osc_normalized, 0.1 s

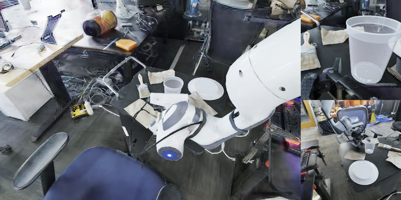R 601 40 61, 34 -92 -21, -94 -35 3, 88. Camera 428 591 586, 32 -64 -69, -90 -44 -1

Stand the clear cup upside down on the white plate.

[0.018, -0.048, -0.014, 0.000, 0.000, 0.000, -0.99]
